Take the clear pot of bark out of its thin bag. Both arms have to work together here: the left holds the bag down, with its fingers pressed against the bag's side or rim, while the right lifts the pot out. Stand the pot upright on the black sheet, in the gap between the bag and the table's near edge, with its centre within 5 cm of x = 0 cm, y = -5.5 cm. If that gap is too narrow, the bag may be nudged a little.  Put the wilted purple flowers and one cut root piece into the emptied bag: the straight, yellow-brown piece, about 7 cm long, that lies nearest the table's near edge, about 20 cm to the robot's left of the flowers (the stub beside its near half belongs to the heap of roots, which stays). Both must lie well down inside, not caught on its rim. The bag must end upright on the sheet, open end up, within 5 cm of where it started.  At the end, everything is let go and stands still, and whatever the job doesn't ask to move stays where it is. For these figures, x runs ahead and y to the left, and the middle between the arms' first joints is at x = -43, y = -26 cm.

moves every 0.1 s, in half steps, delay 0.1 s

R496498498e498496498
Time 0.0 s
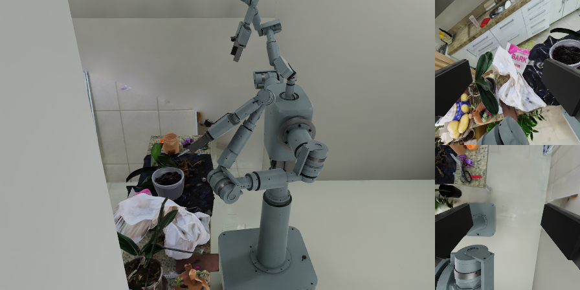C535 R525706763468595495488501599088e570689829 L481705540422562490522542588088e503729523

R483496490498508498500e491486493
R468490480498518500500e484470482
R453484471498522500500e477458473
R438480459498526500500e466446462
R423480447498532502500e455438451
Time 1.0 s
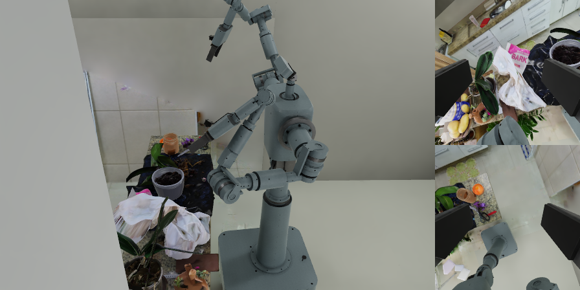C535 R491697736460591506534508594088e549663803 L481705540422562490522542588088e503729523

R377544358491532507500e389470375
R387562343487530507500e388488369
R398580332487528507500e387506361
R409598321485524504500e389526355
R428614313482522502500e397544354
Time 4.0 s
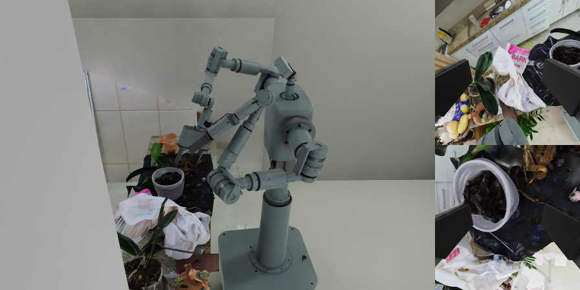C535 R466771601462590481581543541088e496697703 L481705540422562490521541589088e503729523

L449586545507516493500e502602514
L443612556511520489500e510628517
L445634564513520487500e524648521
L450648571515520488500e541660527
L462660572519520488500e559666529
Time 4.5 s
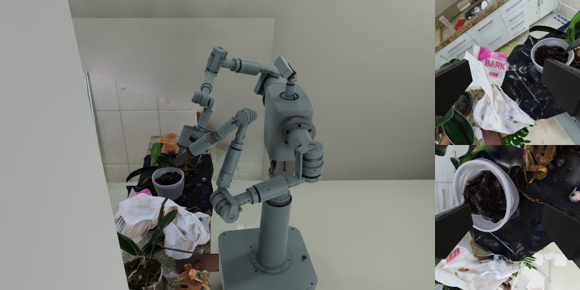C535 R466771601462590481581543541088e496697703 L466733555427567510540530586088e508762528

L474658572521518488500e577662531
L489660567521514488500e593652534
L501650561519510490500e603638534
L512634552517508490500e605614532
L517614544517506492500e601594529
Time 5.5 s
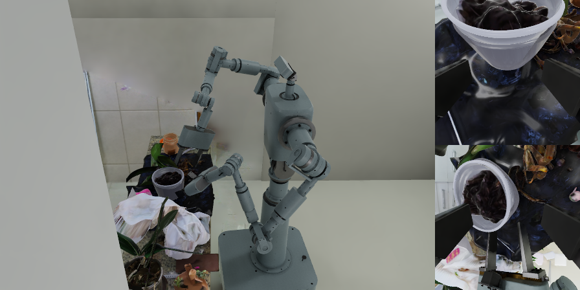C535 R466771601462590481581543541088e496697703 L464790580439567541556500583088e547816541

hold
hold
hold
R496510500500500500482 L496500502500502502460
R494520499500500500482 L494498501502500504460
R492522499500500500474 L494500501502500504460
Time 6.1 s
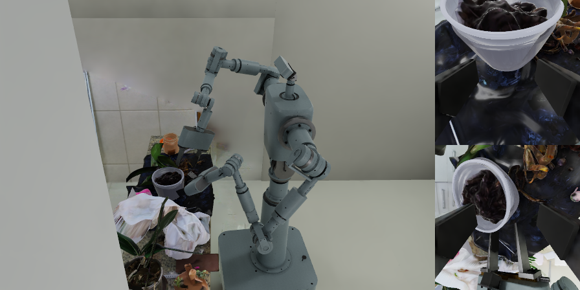C535 R465772601462590481581543541077e496698703 L464790581438567542556500583071e547816541

R492522499500500500479 L496502504502500502478
R492522499500500498474 L496502504504500502491
R492522499500500498479e488530499 L494500503e510508517
R492524499500500500492e488534499 L494500501502500504500e508506519
R494524497 L494498503
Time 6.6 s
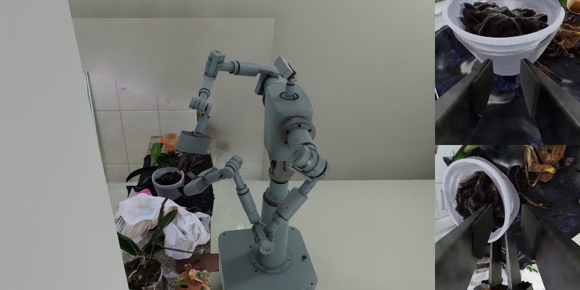C535 R463778601462591481581542541035e494702703 L463789581436564543556500583032e549818542

R492522497 L496502504
R492522497 L494500503502500502500
R492520497 L496500502
R494516497e494526497 L496502502
R494512497e494526497
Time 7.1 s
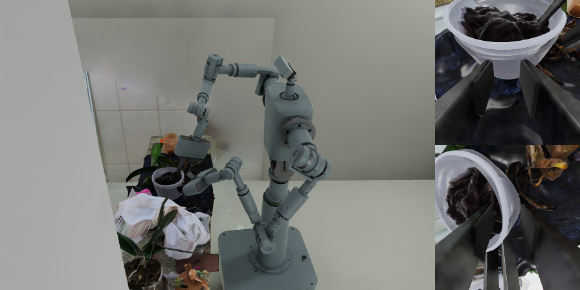C535 R461784600462591481581542540033e493707702 L461789582434561544556501583032e551819544

R496510498 Le496500516
R500504500500500500468 Le496500516
R500500500500500500468
R500500498500500500486
R500500500500500500493
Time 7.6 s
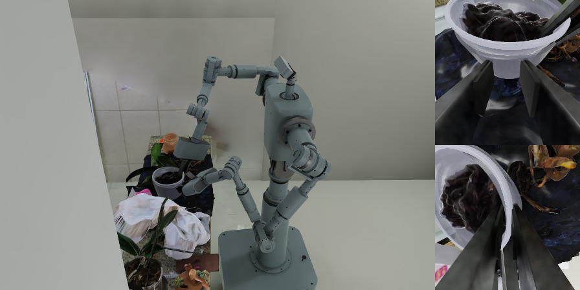C535 R460785599462590481581543541009e492710702 L461789582434561544556501583032e550819546

R500500500500500500493
R500500500500500500493
R496494500 L498500502
R494488499 L496500502
R496482500 L496500502
R496478498e500506498 L494500501
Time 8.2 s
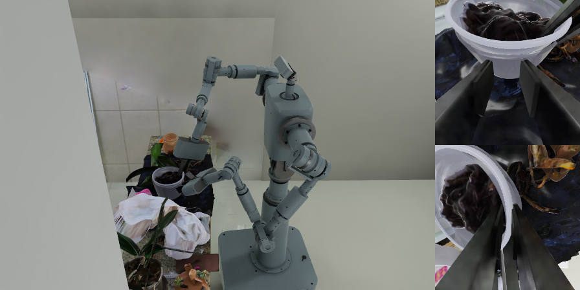C535 R460785600463591481581542541009e492711701 L460790582434561544556500583032e550819546

R496474498e498506498 L496500500
R500476498 L498500500
R498476500 Le496500516
R496474500 Le496500518
R498474500 L498500502
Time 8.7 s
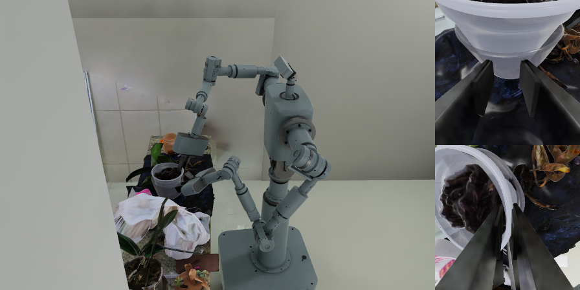C535 R459779599463591481581541541009e492710701 L459790583434561544556501583032e550819547

R498474500
R498474500 L498500500
R496474502
R498474500e500500498
R498474500e500502498 L498500502
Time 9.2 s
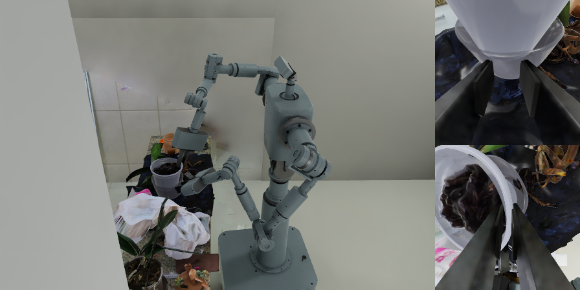C535 R459773600463591481581541541009e493707701 L459790583435561544556500583032e550819548

R498476498 Le496498518
R498476500 Le496500520
R500484500
R498486500
R498482500 L498500500
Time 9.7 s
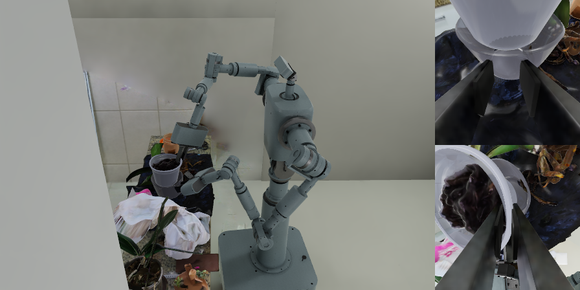C535 R458767600463591481581542541009e494706701 L459789583434561544556501583032e550818550

R498484500
R498486500
R500484500
R500486500 L498500502e496498514
R498490500 Le496498516
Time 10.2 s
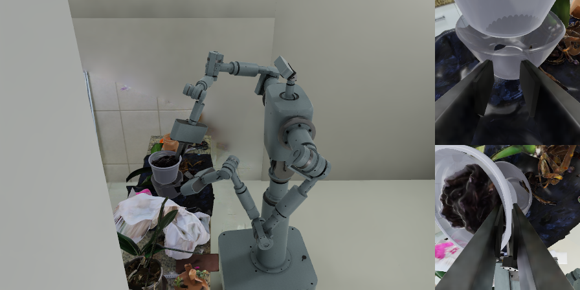C535 R458762600463591481581541541009e495704700 L459790583434561544556501583032e549818551

R498494500 L504498498
R500494500 L507500495
R500496500 L507500495
R500496500 L507498495
L507500495
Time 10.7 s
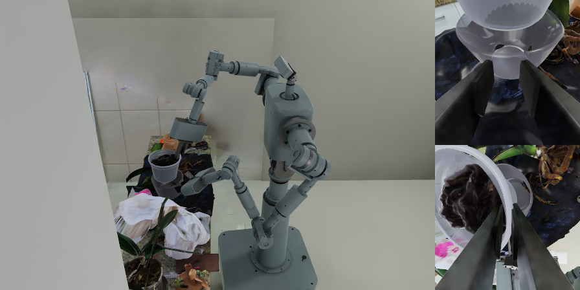C535 R458761600463591481581542541009e495703700 L459789582434561544556500583032e549818552

Re498510498 L504500496
R500498500e498510498 L502500498
R500488498 L504490496500500500540e488494517
R500476500 L509478495500500500540e480488520
R500484500 L504482498500500500540
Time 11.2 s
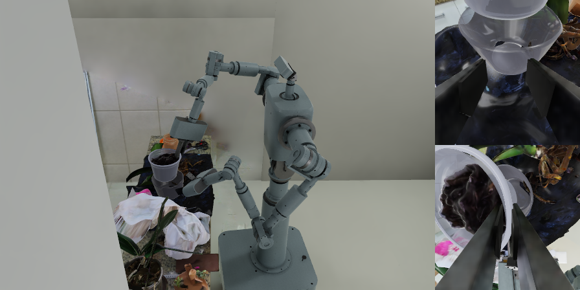C535 R458759600463591481581541541009e495703700 L461789581435562544556500583059e549818552

R500496500 L498494500500500500520
hold
hold
hold
hold
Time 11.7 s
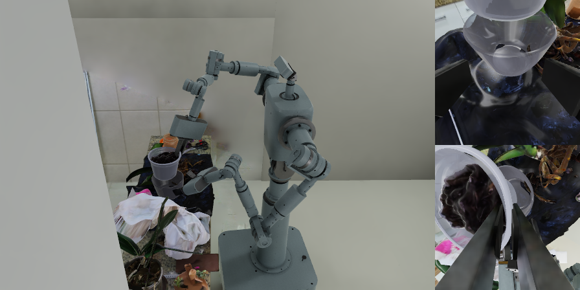C535 R458757600463591481581542540009e495702700 L462787581435562544556501583089e547817553

hold
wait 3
L504492480e491494491
L515472433500500496500e470478466
L530450389498498496500e446460442
L540432372e439448429
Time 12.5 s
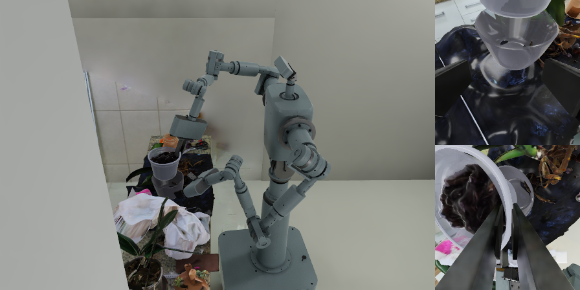C535 R458757600463591481581542540009e495702700 L464785575437563545557499582089e544815551

L545434380498500500500e445446434
L531454421e463460456
L509478469e486484482
L501496494
hold
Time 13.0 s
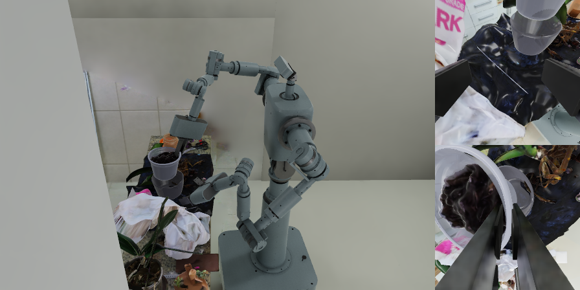C535 R458757600463591481581542540009e495702700 L472772550436564543556500583089e533805537

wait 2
R512502497500492500493e498502504
R547508489500474498493e488508517
R588514490502454498493e479514530
R617518497502442498493e473520541
R622518505500440500493e473522543
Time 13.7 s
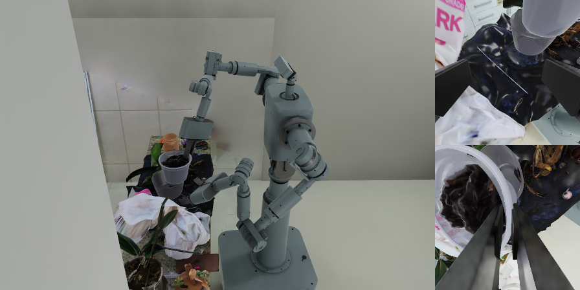C535 R472759598469591473568541561009e493704704 L472772550436564543556500583089e533805537

R605516514500450500493e477520540
R567510515500470500493e485514525
R525504507500488500493e495506511
R504500500
hold
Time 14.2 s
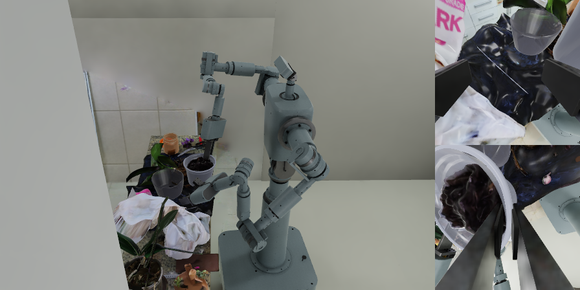C535 R491762600479591465546540579009e488708711 L472772550436564543556500583089e533805537

hold
hold
R502512502
R500522502498500500493
R500526500
R500528500
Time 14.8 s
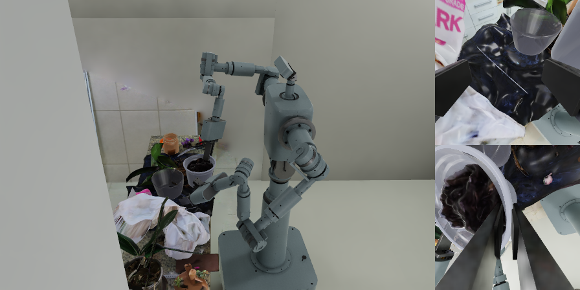C535 R490764600479591464545541579009e488709712 L472772550436564543556500583089e533805537

R502526500
R500526502
R500526502
R500526500
R500526500
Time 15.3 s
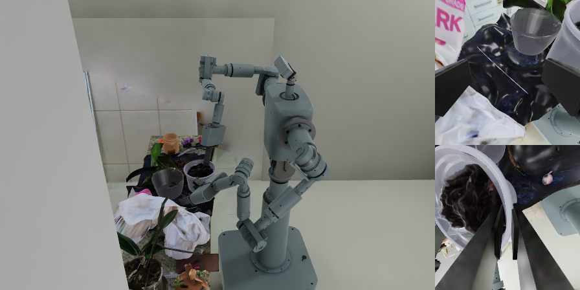C535 R491771600479591464546541579009e487713712 L472772550436564543556500583089e533805537

R500528500
R500528500
R502526500
R502526500
R500526502
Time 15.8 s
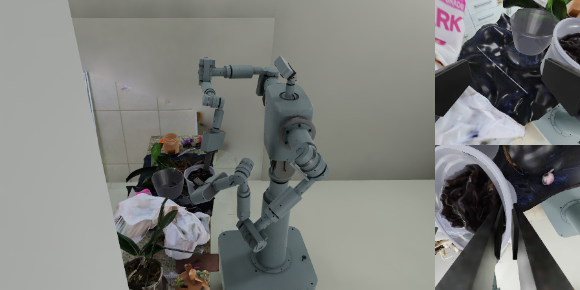C535 R490778600479591464546541579009e486717712 L472772550436564543556500583089e533805537

R500524502
R500522500
R500518500
R500514500
R500512500
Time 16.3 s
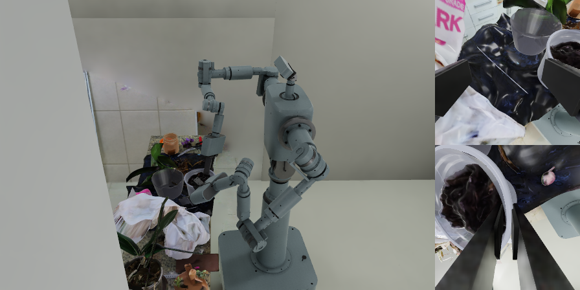C535 R490785600479591464546541579009e485720713 L472772550436564543556500583089e533805537

R500510500
R502508500
R500506500
R500504500500500500521
R500502500500500500521
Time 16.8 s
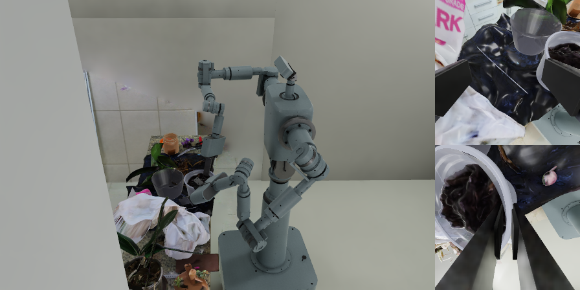C535 R490786600479591464546542579009e485720713 L472772550436564543556500583089e533805537

R500500500500500500510
hold
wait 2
R504490504
R505480509
R505476509
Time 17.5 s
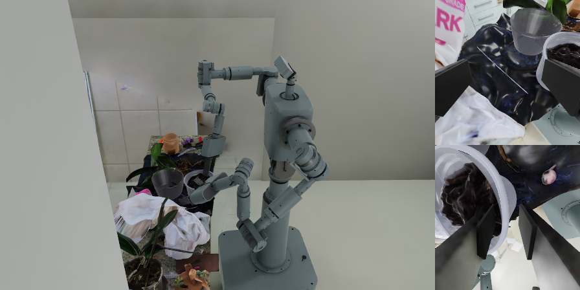C535 R491785601479591464545542579029e485720713 L472772550436564543556500583089e533805537

R505474509
R505474509
R505474509
R505474511
R505478509
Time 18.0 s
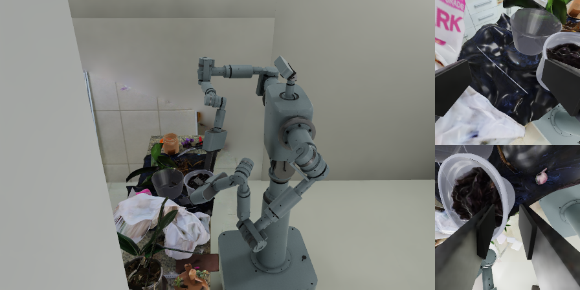C535 R492779603479591464545542579029e485717715 L472772550436564543556500583089e533805537

R502488502
hold
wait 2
R498502502e500500502
R495504508504496500500e498502504
R491508513506490503500e497504506
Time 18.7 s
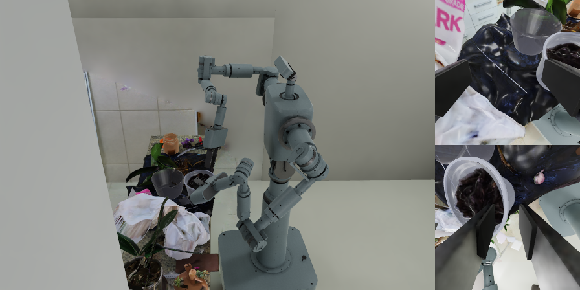C535 R493777604479591464545541579029e485715716 L472772550436564543556500583089e533805537

R486510517508486503500e497504510
R483514524511482505500e497506510
R481516530513478506500e495506511
R478520534514476504500e494508515
R476520538516474504500e494508517
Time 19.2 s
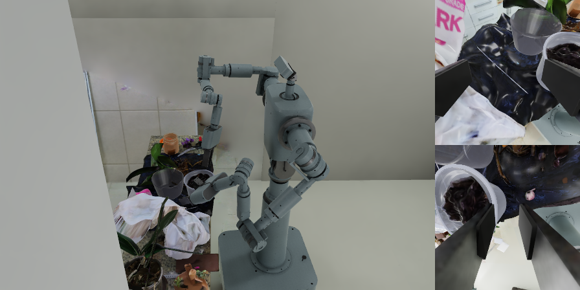C535 R488779610481593470528535589029e484716718 L472772550436564543556500583089e533805537

R475522542518470504500e494510515
R475522544518466504500e494510519
R477524546518466502500e494510521
R479524546516466500500e494510521
R479524548516464500500e494512521
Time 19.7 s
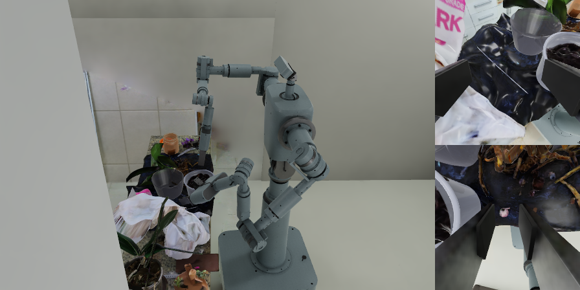C535 R482785622485597481497519598029e482719723 L472772550436564543556500583089e533805537

R478524550516462498500e494512521
R483522548515464496500e496510520
R485520547514466498500e496510520
R485520545513466495500e496510518
R487518541511468493500e496508518
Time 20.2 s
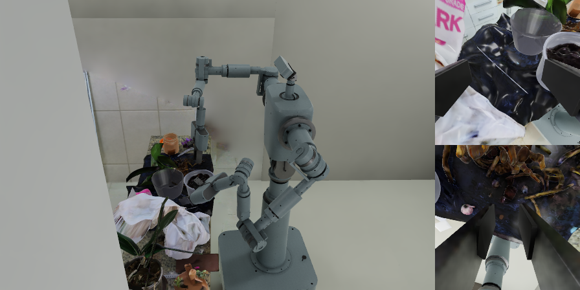C535 R477791635492599491462505593029e481721729 L472772550436564543556500583089e533805537

R490516537509472495500e496508516
R492514533507476495500e496508514
R493512529507478495500e499506512
R495510524506482497500e499506508
R498506516504488498500e499504506
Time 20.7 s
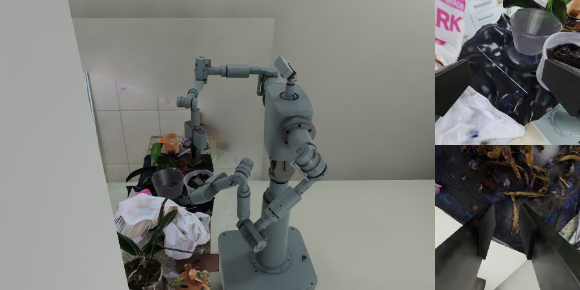C535 R475795644498600498441500580029e480723732 L472772550436564543556500583089e533805537

R499504508500494498500e500502504
Re500500502
hold
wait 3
R498508502
R496518504
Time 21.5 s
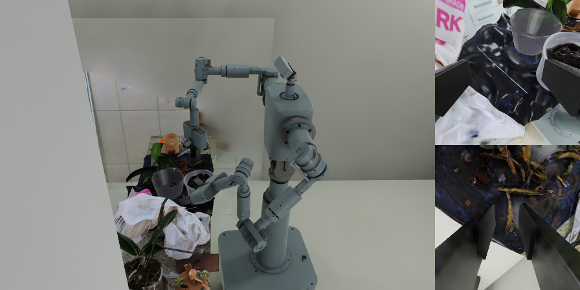C535 R474796646499600499437500578029e480724734 L472772550436564543556500583089e533805537

R496524504
R496524504
R496524504
R496522502
R498512500
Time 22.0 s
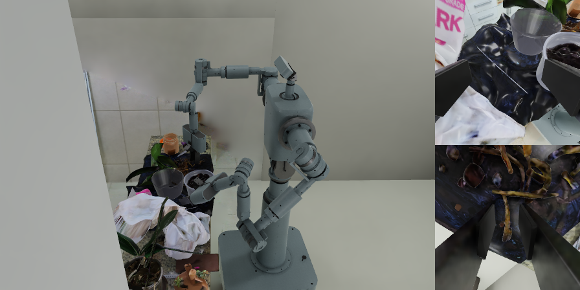C535 R473801647499600499437500578029e479727734 L472772550436564543556500583089e533805537

R500512500
R502516500
R502514500
R500514500
R500514500
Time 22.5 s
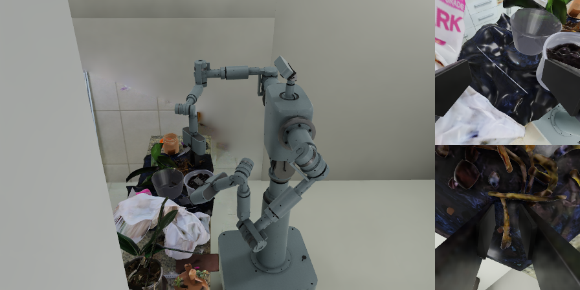C535 R473805647499600499437500578029e479729735 L472772550436564543556500583089e533805537

R500508500
R500504502
R500506502
R500504500502500500471
R500502500502500500471
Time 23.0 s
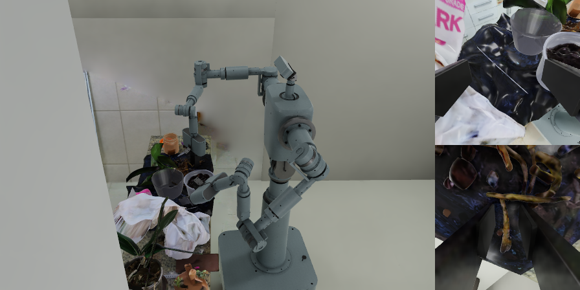C535 R473807647499600499437500578021e479730735 L472772550436564543556500583089e533805537

R502508504502500498488
R500500500500500500495
R500502500500500500495
R502502500500500500495
R500496502
R500490502
R502482500
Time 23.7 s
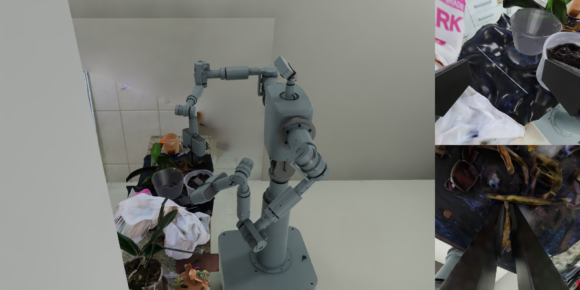C535 R473807647499600499437500578007e479730734 L472772550436564543556500583089e533805537

R500474500
R498474500
R500486500
hold
hold
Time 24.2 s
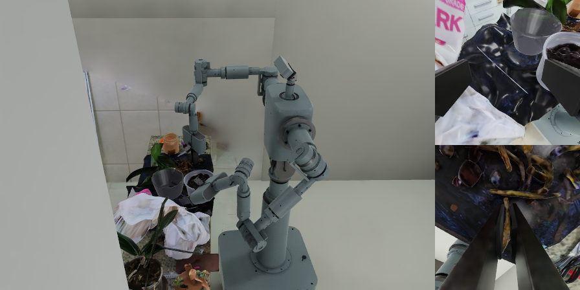C535 R473803648500600500437500578007e480726734 L472772550436564543556500583089e533805537

hold
R509440471494500501495e504466484
R537330422483498508495e517404460
R549312417483496510495e523394456
R524404460491496507495e515444477
R505482492
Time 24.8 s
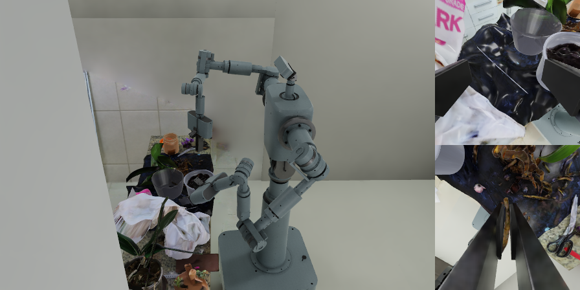C535 R480775635495599490435504576007e482712728 L472772550436564543556500583089e533805537

hold
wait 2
R495500489e501502492
R480500464494498499495e502504478
R461500431488498501495e506508464
R442502407484498502495e510512449
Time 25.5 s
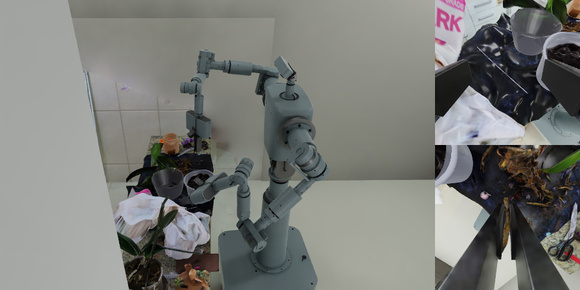C535 R477773629495599487435506576007e483712724 L472772550436564543556500583089e533805537

R429504394479496504495e513516439
R419506392481496506495e517518434
R415512398483498508495e522518430
R413516410483500510495e523518434
R421518429487500511495e523518440
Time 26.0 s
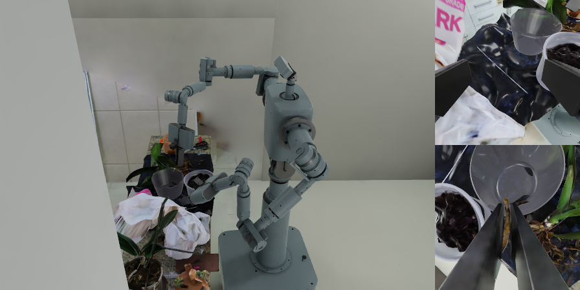C535 R455775602489595470432515571007e487716708 L472772550436564543556500583089e533805537

R435518447493498509495e522514446
R450516464495500508495e519510458
R474510479497500506495e510506479
R493506493e503502492
hold
